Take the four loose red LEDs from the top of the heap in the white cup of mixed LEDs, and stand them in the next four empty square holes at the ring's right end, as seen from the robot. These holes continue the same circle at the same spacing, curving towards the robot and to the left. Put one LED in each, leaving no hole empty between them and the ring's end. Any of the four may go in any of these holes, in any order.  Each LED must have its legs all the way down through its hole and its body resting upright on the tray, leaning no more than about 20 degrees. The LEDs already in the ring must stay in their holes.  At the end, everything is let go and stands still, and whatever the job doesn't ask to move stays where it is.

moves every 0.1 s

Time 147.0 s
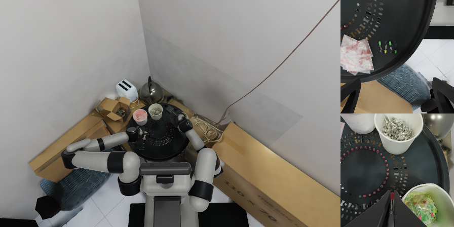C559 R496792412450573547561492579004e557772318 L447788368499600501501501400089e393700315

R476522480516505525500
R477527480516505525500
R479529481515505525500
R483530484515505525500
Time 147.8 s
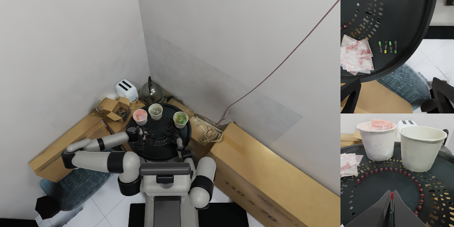C559 R484812401430522568570499571004e537785282 L447788368499600501501501400089e393700315

R503506497
R502506497
R503506497
R503505498
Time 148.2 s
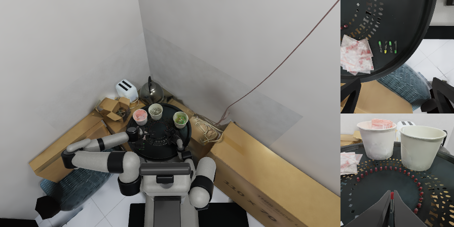C559 R484813401431520569570498571004e537785281 L447788368499600501501501400089e393700315

R503504499
R502504498
R502502499
R502501500
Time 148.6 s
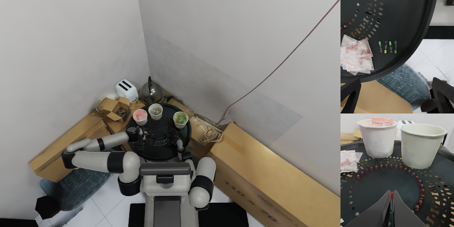C559 R485814400431520569571498571004e537785281 L447788368499600501501501400089e393700315

R502500500
R502500500
R502500501
R502499501
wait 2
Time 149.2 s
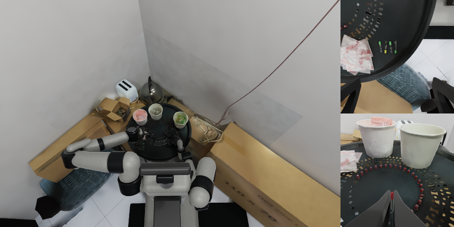C559 R485814400431520570571498570004e537784281 L447788368499600501501501400089e393700315

hold
R501503498
R501506496
R501508495
R500508495
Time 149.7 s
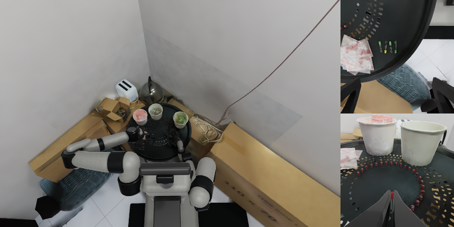C559 R485816399431520570571498570004e537784280 L447788368499600501501501400089e393700315

R500506496
R500506496
R500506496
R500506496
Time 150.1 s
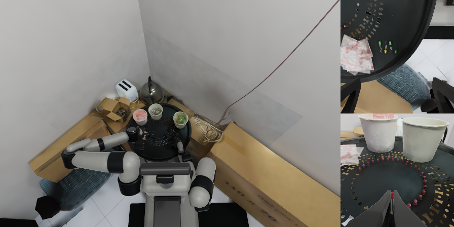C559 R485818398431519570571498570004e537784280 L447788368499600501501501400089e393700315

R500504498
R501503499
R500502499
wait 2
R500502499498500498500
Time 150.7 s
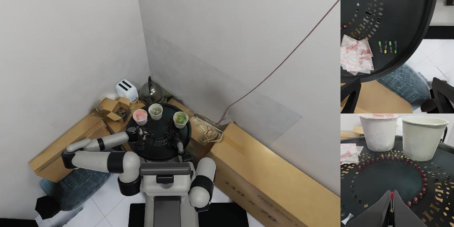C559 R486819397431520570571498570004e538784279 L447788368499600501501501400089e393700315

R499503499495500496500
R500505499493500494500
R501506500493500493500
R501507500493500493500
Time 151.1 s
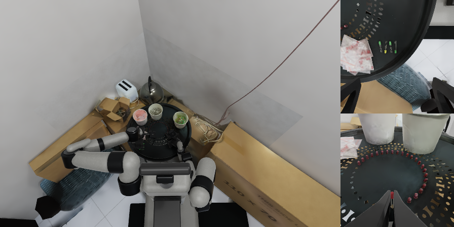C559 R486821397433530568572500570004e538784279 L447788368499600501501501400089e393700315

R501506500493500493500
R500503500496499496500
R499501500
R500500501500500499514
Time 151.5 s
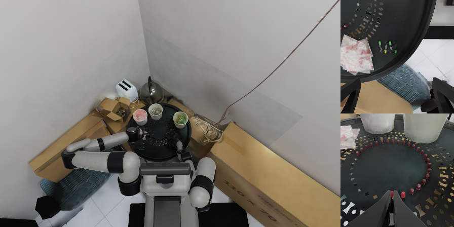C559 R486823396435537567572502569007e539784279 L447788368499600501501501400089e393700315

R500499502500500499506
R499498502
R499498502
R499498502
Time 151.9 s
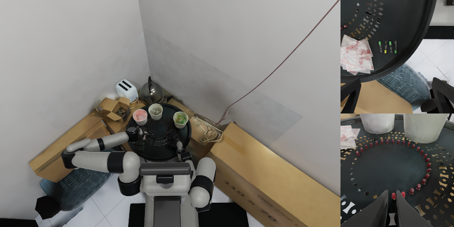C559 R486823396435537566572502569010e539784279 L447788368499600501501501400089e393700315

R499498502
R499498501
hold
hold
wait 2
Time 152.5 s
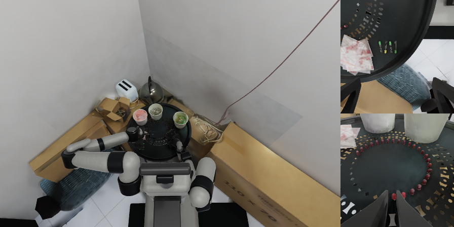C559 R486823396435537566572501570010e539784280 L447788368499600501501501400089e393700315

R500497499 L500500500500500500460
R501494498 L500500500500500500460
R501487496 L500500500500500500460
R502483495 L500500500500500500460
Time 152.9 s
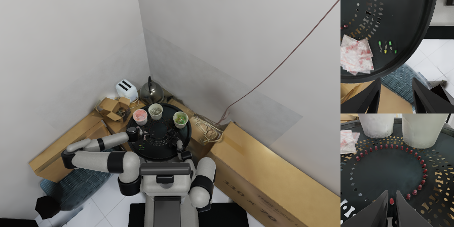C559 R487820397435537567572500569010e539784279 L447788368499600501501501400039e393700315

R510481490 L500500500500500500471e504490502
R518484485 L500500500500500500486e505488503
R527488479499500500540 L508497511501502500500
R530489476500500501540 L517497518501503500500
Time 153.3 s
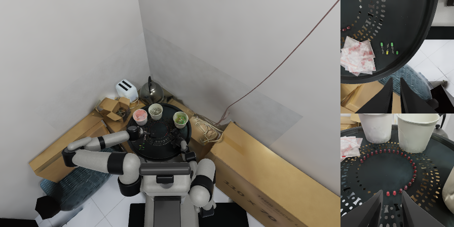C559 R495811392436537567572498569034e544782272 L450787370500600501500501400009e395699318

R533490472500500501540 L528502518499505500500
R534491471499499501540e525486470 L533502522499506500500
R534491471500499502535e526484471 L540502527499507500500
R534493472501499501519 L543502530499507501500
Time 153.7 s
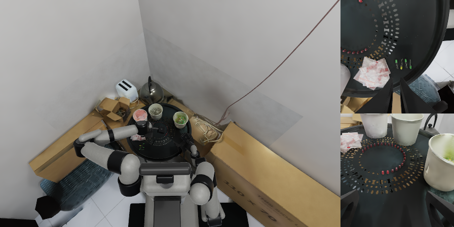C559 R511807383436536568572498569086e553777262 L463788380500600500492500400009e403705330

R530496472500499501505 L548502532499507501500e539509542
R528496474 L552502533499507500500
R524496479 L554502534499508500500
R518499482500498499500e533476492 L555503533499509501500
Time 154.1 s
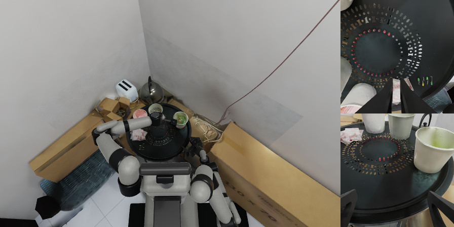C559 R523804375436535568572497569089e568767256 L482789395500600499484499401009e418711345

R506500488e506491491 L554504533499509501500
R500502493 L554503533499509501500
R499498498 L550505530499508501500
R499498499 L549507527499509501500
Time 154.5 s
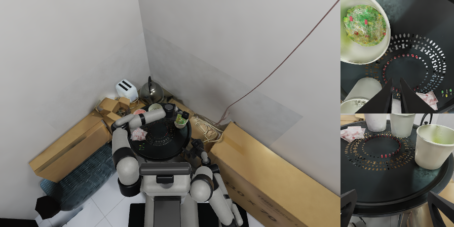C559 R524805373436535568572498569089e569765254 L499790408500600499476499403009e436714354

R499498499 L544509523499509501500
L540510521499508501500
Re511495504 L533510516499507501500
Re513493505 L527510512499505501500
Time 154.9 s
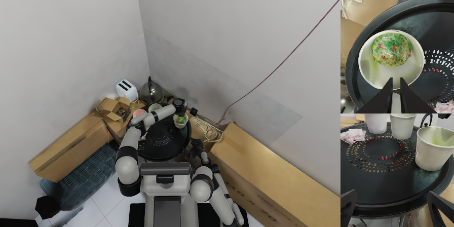C559 R523804372435534568572499570089e571764254 L515794419500600497467497406009e455718357

L516511505500504501500
L508512501
L502511500
L499508502
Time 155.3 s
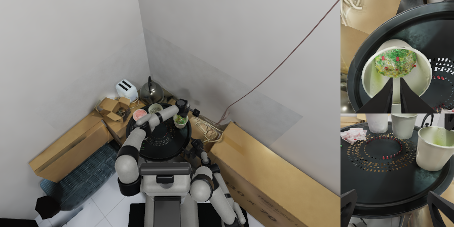C559 R523804372435534567571498570089e572764255 L518799419499600496465496406009e461721357

Re510495505 L500502502
Re510495505 L501499502
L502498502
L501498502
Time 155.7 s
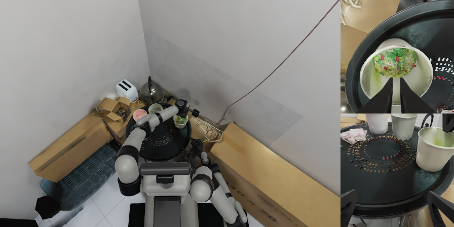C559 R523804372435534567571498570089e574763256 L517800419499600496465496406009e461721357

L501498502
hold
hold
hold
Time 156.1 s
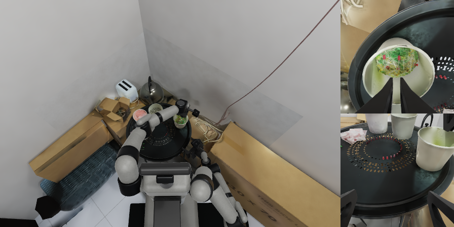C559 R523804372435534568572499570089e574762256 L518799420499600497464497407009e461720357

hold
hold
L498507498500500499500
L497513496
L498521495
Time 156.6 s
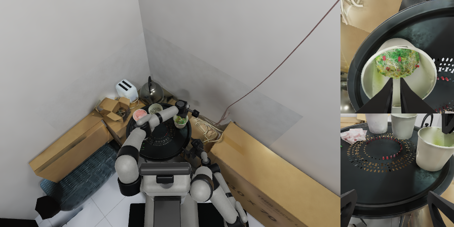C559 R523804372435534568572499570089e575762256 L517802420499600498464498407009e461721357

L498525495
L499520497
L501514498
L502507500
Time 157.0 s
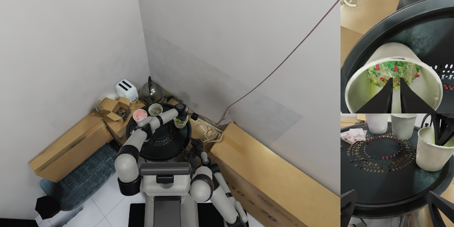C559 R523804372435534568572499570089e575762256 L517809418499600497464497407009e462725356

L502503500
hold
hold
hold
hold
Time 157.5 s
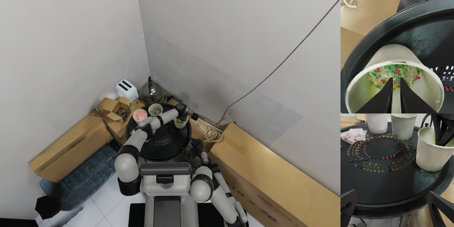C559 R523804372435534568572499570089e575762256 L517809418499600497464497407009e463725356

hold
L500504499499499500500
L500509499
L500513498
L500514498
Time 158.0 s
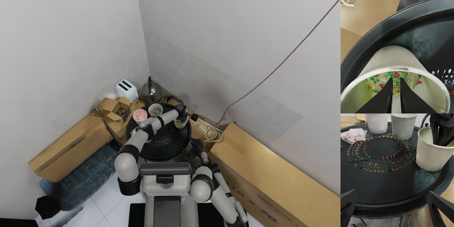C559 R523804372435534568572499570089e575762256 L517813418499600497465497406009e464727355

L501511499
L501509499
L502506499
L501504499
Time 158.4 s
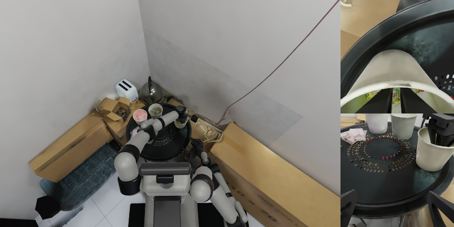C559 R523804372435534568572499570089e575762256 L517816418499600497465497406009e466728355

L501502499500500500495
L501501500500500500495
L500500500
hold
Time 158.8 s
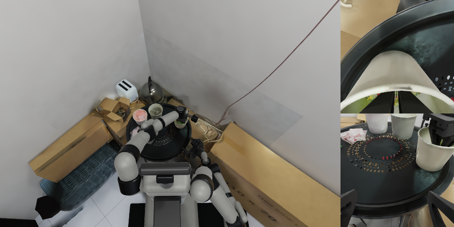C559 R523804372435534568572499570089e575762256 L517817418499600497465497406004e466728355

hold
L500500499500500500509
hold
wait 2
L499493500
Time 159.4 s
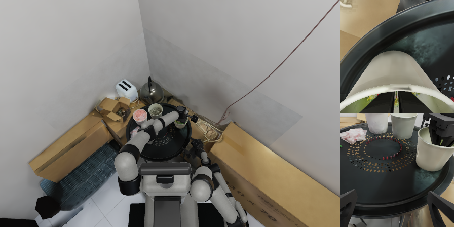C559 R523804372435534568572499570089e575762256 L517816418499600497464497407004e466728355

L499486500
L498475502
L498468502
L498466502
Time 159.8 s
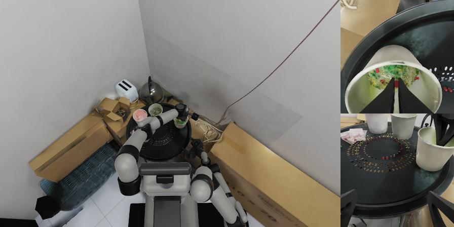C559 R523804372435534568572499570089e575762256 L517809418500600497464497407004e462725356

L498467502
L494473499500496495500
L491477495501492490500
L482486493503486483500
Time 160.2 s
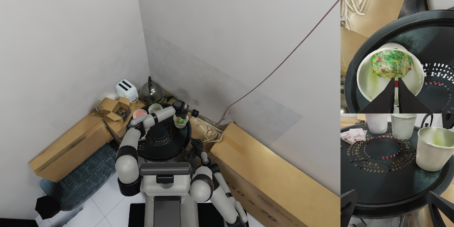C559 R523804372435534568572499570089e575762256 L518797416508600498468500405004e453721357

L477492492504482478500
L473500487504480475500
L470507483503479475500
L471512480502480474500
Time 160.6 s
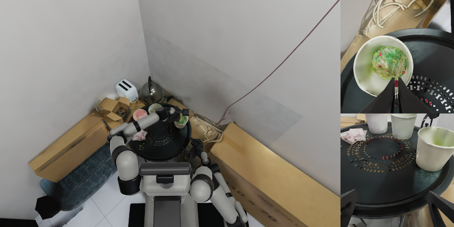C559 R523804372435534568572499570089e575762256 L511793412541590512495515401004e427731349

L472515479502480474500
L473520477502481474500
L476522475502481473500
L476524476502481473500
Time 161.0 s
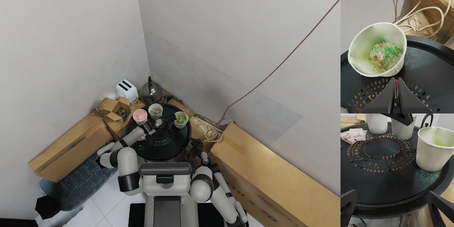C559 R523804372435534568572499570089e575762256 L501798405568564535533516407004e410750325

L477524477502481474500
L478525479502481474500
L480524481503482474500
L483524483502486480500
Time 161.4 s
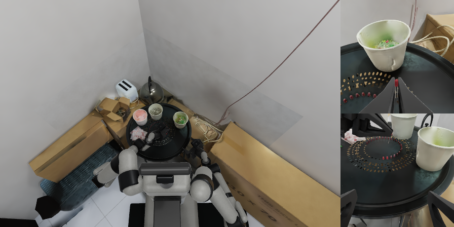C559 R523804372435534568572499570089e575762256 L493804398576534556558505419004e406761305

L484524487500489486500
L489517494500494493500
L493512499
L496507501
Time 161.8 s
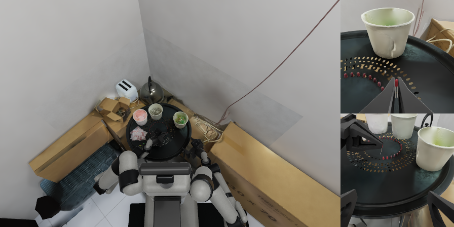C559 R523804372435534568572499570089e575762256 L490811394574528561564498423004e408765298

L496506502
L497507501
L498506500
L498504500
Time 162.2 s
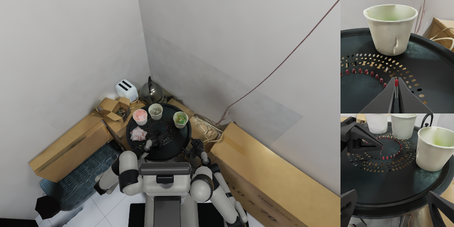C559 R523804372435534568572499570089e575762256 L488813395574527562565499424004e408765298

L497504501
L498503501
hold
hold
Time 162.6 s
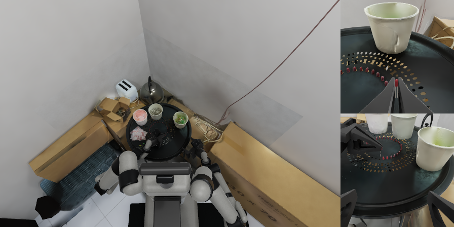C559 R523804372435534568572499570089e575762256 L488814395574528562565499424004e408765298

hold
hold
hold
hold
L499502501
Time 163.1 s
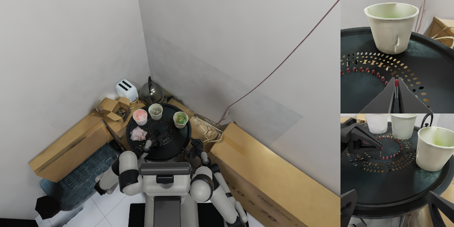C559 R523804372435534568572499570089e575762256 L488814395574527562564499424004e409766298

L497504502
L497506501
L497506500
L499505499
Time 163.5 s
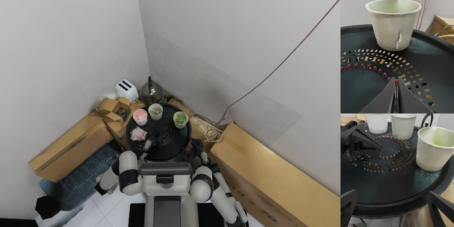C559 R523804372435534568572499570089e575762256 L487816395574527562564499424004e409766298

L499504498
hold
hold
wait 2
L499502500
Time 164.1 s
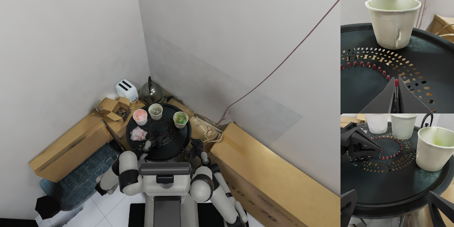C559 R523804372435534568572499570089e575762256 L486817395574527562564499424004e409766297

L498504501
L498504500
L499503500
L499503500
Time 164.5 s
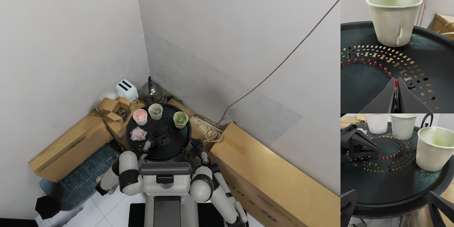C559 R523804372435534568572499570089e575762256 L486818395574527562564499423004e410767297

L498505500
L499504499
L499503499
L499502499
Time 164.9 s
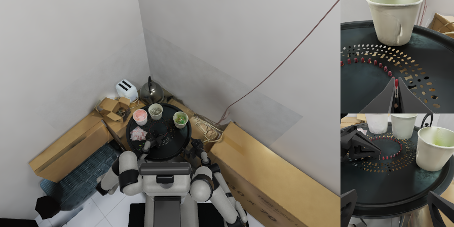C559 R523804372435534568572499570089e575762256 L485819395574527562564499423004e410767297

L499502500
L499502500
L499502499
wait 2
L500501500499500501500
L500503500498500502500
L500505500497501504500
L499506500497501505500
L499505499497501505500
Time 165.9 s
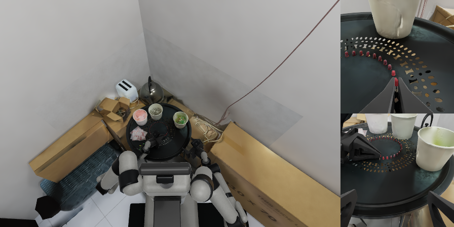C559 R523804372435534568572499570089e575762256 L485822395573533560564499423004e410767298

L499505499498500505500
L499504500499500504500
L500503501
L500501501499500501514
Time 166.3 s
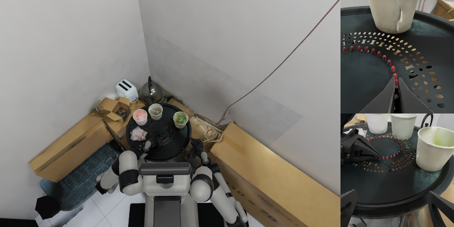C559 R523804372435534568572499570089e575762256 L485824394572537559564500423006e410766299

L501498501500500500506
L501498501
L501498501
L501498501
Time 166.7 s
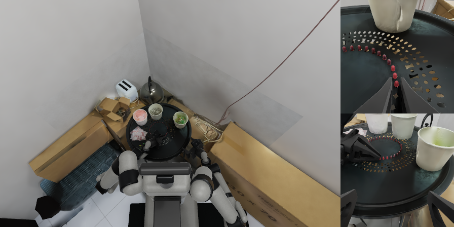C559 R523804372435534568572499570089e575762256 L485824395572537559564500423011e409766299

L501498501
L501498501
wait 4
L499495500
L498492500
L497485499
L496480498
